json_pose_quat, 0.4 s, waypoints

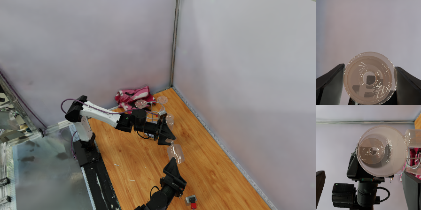R 314 -161 353, 88 47 -2, -2 0 -100, 93. L 383 -38 337, 76 -64 -9, 7 -6 100, 56. Camera 88 -442 1174, 31 57 -76, 88 -47 0
{"right": {"position": [0.314, -0.161, 0.353], "rotation": [0.603, -0.611, 0.368, -0.357], "gripper": 0.093}, "left": {"position": [0.383, -0.038, 0.337], "rotation": [0.611, 0.669, 0.312, 0.285], "gripper": 0.056}}

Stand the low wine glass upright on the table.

{"right": {"position": [0.314, -0.161, 0.354], "rotation": [0.604, -0.610, 0.368, -0.358]}, "left": {"position": [0.379, -0.038, 0.354], "rotation": [0.645, 0.649, 0.287, 0.283], "gripper": 0.016}}
